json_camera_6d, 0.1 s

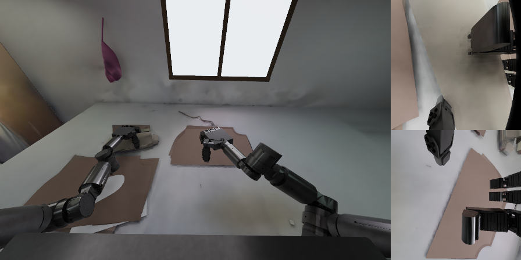R 69 109 675, -19 78 60, -18 57 -80, 107, tips -60 -36 151, -95 -158 147, -70 -177 144, -6 -90 64. L -424 83 893, 18 81 56, -44 -44 78, 112, tips -59 55 144, -92 188 127, -64 203 126, -11 105 33. Base. Camera 660, 1 -79 -61
{"right": {"position": [0.069, 0.109, 0.675], "rotation": [0.966, 0.255, -0.032, -0.178, 0.572, -0.801], "gripper": 0.107, "thumb": [-0.060, -0.036, 0.151], "index": [-0.095, -0.158, 0.147], "middle": [-0.070, -0.177, 0.144], "ring": [-0.006, -0.090, 0.064]}, "left": {"position": [-0.424, 0.083, 0.893], "rotation": [-0.879, 0.386, -0.282, -0.443, -0.438, 0.782], "gripper": 0.112, "thumb": [-0.059, 0.055, 0.144], "index": [-0.092, 0.188, 0.127], "middle": [-0.064, 0.203, 0.126], "ring": [-0.011, 0.105, 0.033]}, "base": [0.000, 0.000, 0.000]}

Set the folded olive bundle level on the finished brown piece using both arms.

{"right": {"position": [0.069, 0.109, 0.675], "rotation": [0.966, 0.256, -0.032, -0.178, 0.572, -0.801], "gripper": 0.110, "thumb": [-0.060, -0.036, 0.150], "index": [-0.095, -0.158, 0.147], "middle": [-0.069, -0.176, 0.144], "ring": [-0.006, -0.090, 0.064]}, "left": {"position": [-0.423, 0.081, 0.890], "rotation": [-0.874, 0.406, -0.266, -0.441, -0.434, 0.786], "gripper": 0.060, "thumb": [-0.059, 0.055, 0.144], "index": [-0.092, 0.188, 0.127], "middle": [-0.064, 0.203, 0.126], "ring": [-0.011, 0.105, 0.033]}, "base": [0.000, 0.000, 0.000]}
